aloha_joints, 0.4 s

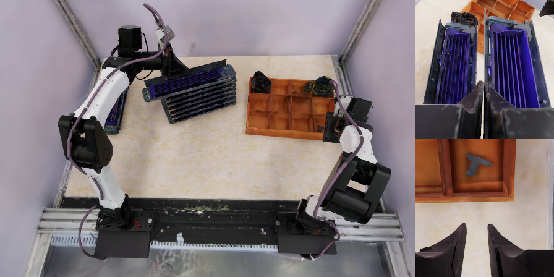R joints -24 78 47 -24 -10 -15, 297 -418 82, 57 -7 -82, -12 -99 0, 26. L joints -10 106 98 -24 60 13, 437 84 286, 27 -93 -26, -91 -33 26, 4. Camera -184 -40 956, 48 6 -88, 3 -100 -6
[-0.175, 1.843, 1.709, -0.414, 1.041, 0.227, 0.04, -0.425, 1.363, 0.812, -0.414, -0.174, -0.255, 0.30]

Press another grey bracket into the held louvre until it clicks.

[-0.173, 1.912, 1.793, -0.425, 1.046, 0.216, 0.00, -0.424, 1.365, 0.809, -0.420, -0.172, -0.253, 0.30]
